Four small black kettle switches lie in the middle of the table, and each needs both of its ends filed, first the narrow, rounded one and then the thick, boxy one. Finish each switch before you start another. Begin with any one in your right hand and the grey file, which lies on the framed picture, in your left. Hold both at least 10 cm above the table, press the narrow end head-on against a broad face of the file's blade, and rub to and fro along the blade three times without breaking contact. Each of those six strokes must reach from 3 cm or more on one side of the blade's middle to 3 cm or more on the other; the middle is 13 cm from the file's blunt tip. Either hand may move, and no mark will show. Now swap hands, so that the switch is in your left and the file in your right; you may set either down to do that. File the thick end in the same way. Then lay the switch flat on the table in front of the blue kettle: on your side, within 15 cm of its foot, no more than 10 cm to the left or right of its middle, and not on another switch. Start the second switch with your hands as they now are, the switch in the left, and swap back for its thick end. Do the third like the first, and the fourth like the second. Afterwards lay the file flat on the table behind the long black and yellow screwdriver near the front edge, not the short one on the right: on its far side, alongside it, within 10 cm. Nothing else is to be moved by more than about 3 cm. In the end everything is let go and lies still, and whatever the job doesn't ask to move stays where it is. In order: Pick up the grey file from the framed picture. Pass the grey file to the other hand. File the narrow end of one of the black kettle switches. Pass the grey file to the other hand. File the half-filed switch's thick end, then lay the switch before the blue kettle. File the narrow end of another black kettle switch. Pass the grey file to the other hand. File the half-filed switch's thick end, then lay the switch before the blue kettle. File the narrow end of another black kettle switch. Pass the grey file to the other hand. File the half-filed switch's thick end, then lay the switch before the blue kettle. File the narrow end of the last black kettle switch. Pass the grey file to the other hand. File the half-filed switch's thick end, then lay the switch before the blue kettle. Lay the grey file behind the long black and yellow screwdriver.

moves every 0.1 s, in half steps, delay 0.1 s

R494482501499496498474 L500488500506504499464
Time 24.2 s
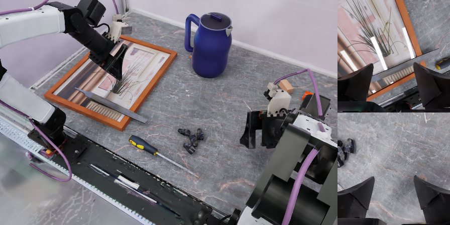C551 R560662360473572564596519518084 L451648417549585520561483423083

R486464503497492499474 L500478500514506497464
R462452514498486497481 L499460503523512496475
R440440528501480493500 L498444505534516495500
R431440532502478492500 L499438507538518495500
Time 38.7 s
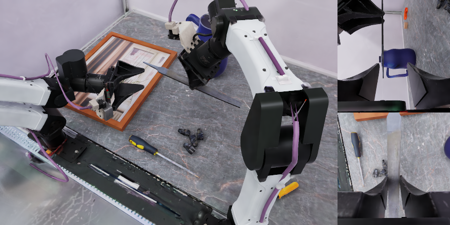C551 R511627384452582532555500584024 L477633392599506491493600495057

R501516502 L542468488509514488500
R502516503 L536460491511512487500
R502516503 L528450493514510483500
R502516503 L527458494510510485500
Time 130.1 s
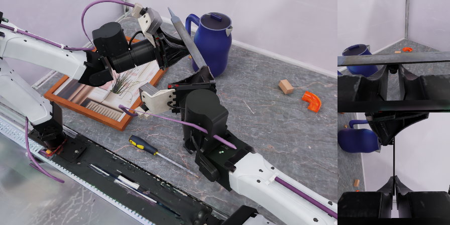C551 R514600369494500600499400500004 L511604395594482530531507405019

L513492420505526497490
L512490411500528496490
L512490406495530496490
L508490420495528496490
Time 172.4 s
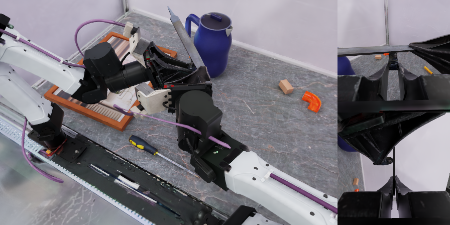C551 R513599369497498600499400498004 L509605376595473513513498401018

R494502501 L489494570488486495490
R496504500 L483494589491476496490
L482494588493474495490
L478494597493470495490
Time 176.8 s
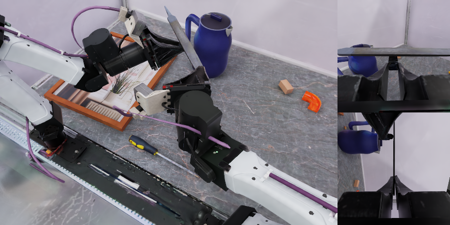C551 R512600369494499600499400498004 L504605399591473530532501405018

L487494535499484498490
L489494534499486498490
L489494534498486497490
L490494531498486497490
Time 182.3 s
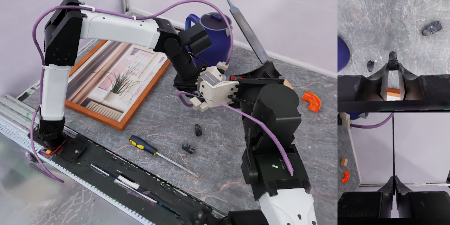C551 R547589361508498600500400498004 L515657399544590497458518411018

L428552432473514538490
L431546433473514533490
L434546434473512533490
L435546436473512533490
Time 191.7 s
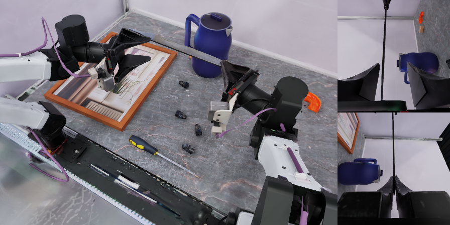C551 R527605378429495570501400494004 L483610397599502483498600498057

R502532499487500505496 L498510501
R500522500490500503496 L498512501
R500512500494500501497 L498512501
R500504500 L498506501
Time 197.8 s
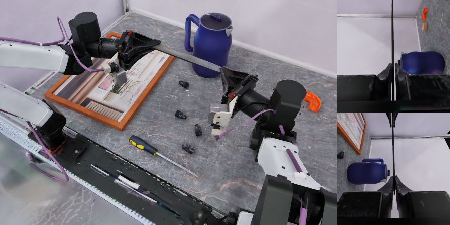C551 R528610378429498570503400500007 L489612404599500483500600499005

R500504500498500501538
R500520500490500503507 L498490497505500497495
R500524500490500503500 L498488497507500496495
R500524500490500503500 L498488497507500496495
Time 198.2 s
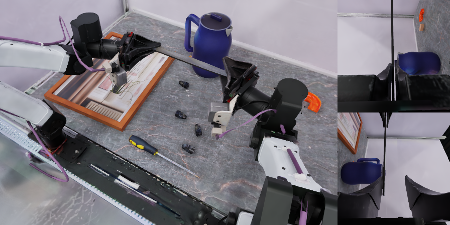C551 R528607378429496570501400496047 L490614404599502483498600496005

R500524500490500503500 L498486497507500496495
R500524500490500503500 L498486497507500496495
R499522494490500503500 L499486503507500496495
R499518489492500502500 L499488507507500496495
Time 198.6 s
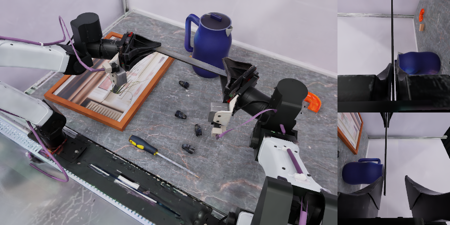C551 R528607378429497570502400498047 L490613404599501483498600496005

R492518461493500504500 L495486523505492497495
R487518436493502504500 L489482538504484495495
R481530444481502511500 L472470536504470495495
R476538470469504517500 L458460528504458495495
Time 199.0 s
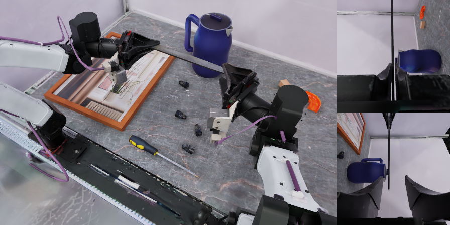C551 R527608372430497571502400499047 L488613407599501487498600497005

R477558504452504524500 L446452518504448495495
R476574523440508528500 L440460515502442499495
R478572530438510528500 L442482519495440503495
R481560536441514526500 L444500527489436509495
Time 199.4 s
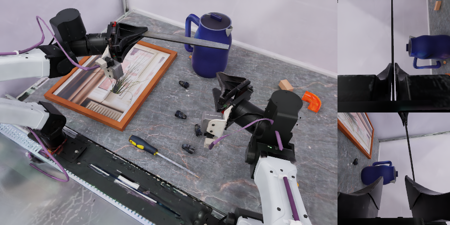C551 R523614370430504571511402517047 L480602407600495508505600503005

R484550537444516522500 L440506536487432510495
R481546536444516519500 L436502538489430509495
R480548534443516518500 L432488538494428506495
R480550534442518516500 L427470538497428504495
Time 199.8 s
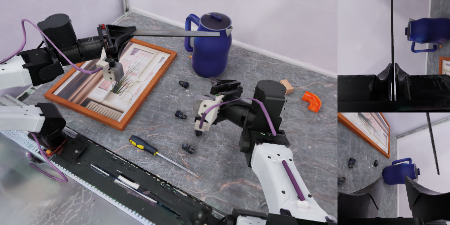C551 R520622375433518572523412543047 L473602407594500533501600499005

R479550532443518513500 L431454536502434499495
R478550530444518510500 L434442534504440495495
R478550530443518509500 L448442529507456492495
R477552529445518508500 L462450523507470492495
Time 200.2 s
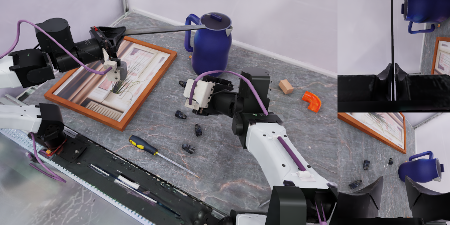C551 R516630380436534569531429563047 L466602409583505555496600497005

R475552530443518504500 L475452516506482490495
R474552528444518501500 L485452510506488490495
R473550526444518499500 L490450506507492487495
R473552526445518496500 L493448504507494487495
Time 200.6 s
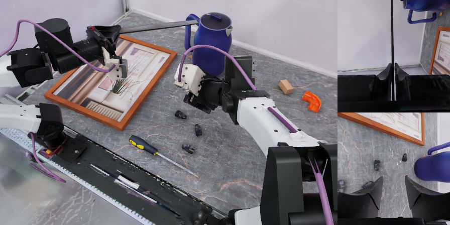C551 R513638385441552562537450578047 L463602411578507563494600497005

R473556522446518493500 L497452502507498487495
R473556522444518490500 L500466500506500490495
R474558519447518486500 L503480498503502494495
R475558516447518483500 L504494500
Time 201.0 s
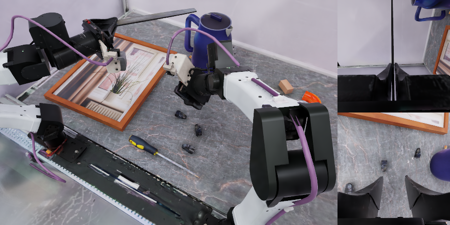C551 R509646390447569550543470585047 L462597412577501564498600500005

R478562510448518481500 L504498500
R484560504452516479500
R488548500461512483500
R493540492468510483500
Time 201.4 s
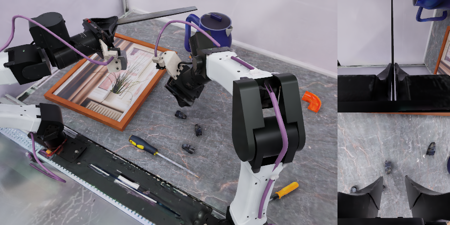C551 R506654393457583535547487587047 L462596412577501564499600500005

R494534490473508485500
R493528492478506485500
R490526494482504487500
R493526495483504489500
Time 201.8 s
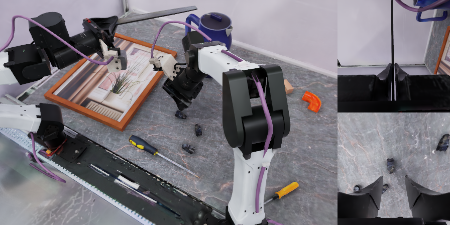C551 R506659393465590526551495586047 L462596412577500564499600500005

R491518496488502491500
R492516498489502492500
R489518497488500491500
R488518500489500492500
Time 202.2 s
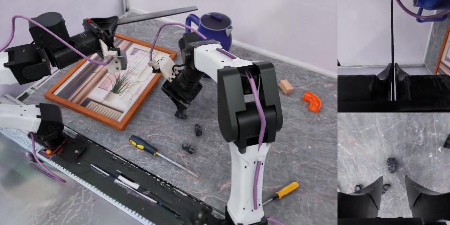C551 R506662392469593520553499585047 L462596412577500564499600500005

R488514500492500493500
R491510496495498496500
R489504497
R488500500
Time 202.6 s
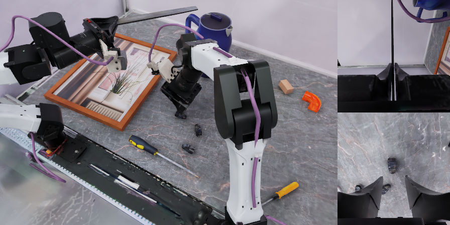C551 R507664392472595517554501584047 L462596412577500564499600500005

R487500501
R487500501
R489500501
R492502502
R497502504
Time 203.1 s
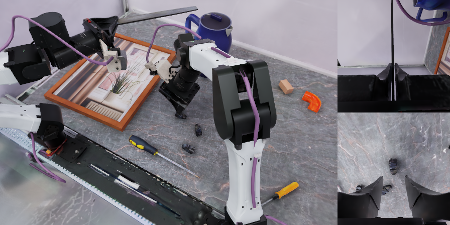C551 R505663392472595517552500585047 L462596412577500564499600500005

R501504502
hold
hold
hold
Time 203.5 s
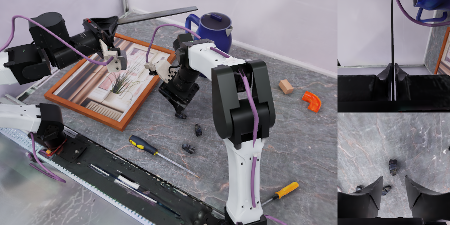C551 R505664392472595517552500585047 L462596412577500564499600500005

hold
R498508501
R496514500
R496526500500496500500
R494534501
R496538500500494500500
R495538496500494500500
R496532493
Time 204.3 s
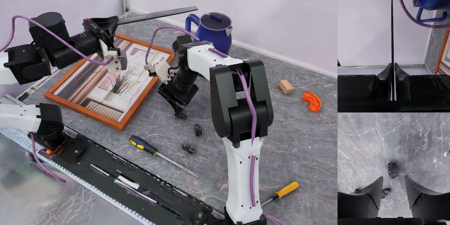C551 R504666393472595517552500585047 L462596412577500564499600500005

R497530495500494500500
R497530495500492500500
R499536494500492500500
R500536491497492499500
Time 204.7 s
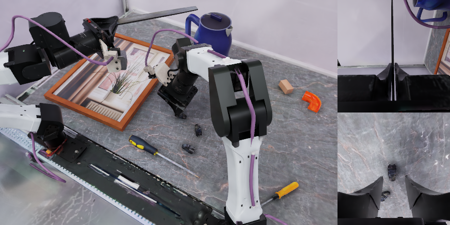C551 R504669393472595517551500586047 L462596412577500564499600500005

R500532491498494501500
R499524494500494500500
R499518494
R499514494
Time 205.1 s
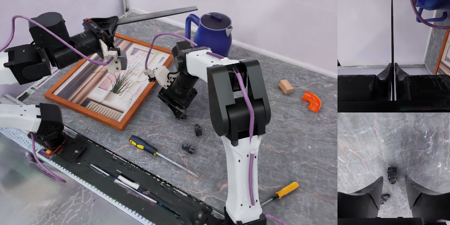C551 R504671393472595516551500586047 L462596412577500564499600500005

R498514492
R500516491
R498512492
R498506497
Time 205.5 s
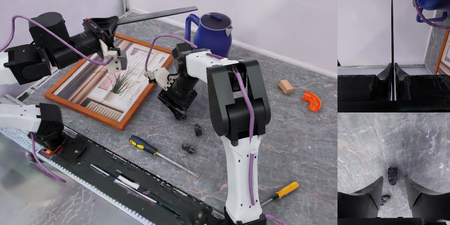C551 R504673392473595515550500587047 L462596412577500564499600500005

hold
hold
hold
hold
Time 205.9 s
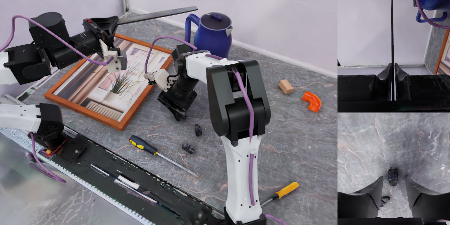C551 R504673392473595516549500587047 L462596412577500564499600500005

R499498498498500501460
R499498498498500501460
R499498498498500501464
R500498500498500501482
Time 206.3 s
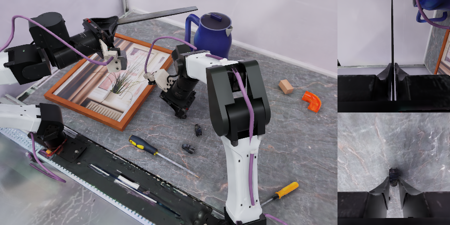C551 R504673392472595515548500587019 L462596412577500564499600500005

R500498500498500501482
R500498500498500501482
hold
hold
hold
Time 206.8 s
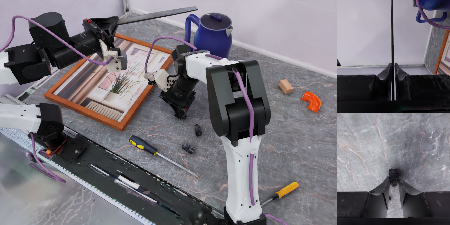C551 R504673392472595515548501588019 L462596412577500564499600500005

R500496504
R500496504
R500496504
R500498504
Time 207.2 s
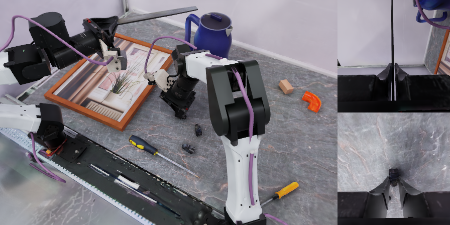C551 R504673392472595514548501588019 L462596412577500564499600500005

hold
hold
hold
hold
